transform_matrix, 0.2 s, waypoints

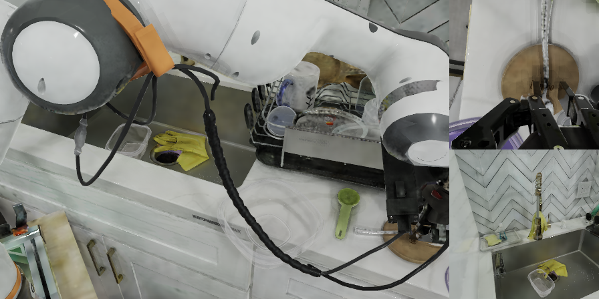R 666 -293 38, 14 15 -98, 67 72 20, 26. Camera 166 -468 562, 40 65 -64, 85 -52 0
matrix: -0.732 0.668 0.137 0.666 0.682 0.716 0.151 -0.293 0.003 0.204 -0.979 0.038; gripper: 0.026

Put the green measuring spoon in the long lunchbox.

matrix: -0.730 0.670 0.137 0.664 0.684 0.714 0.150 -0.294 0.003 0.203 -0.979 0.051
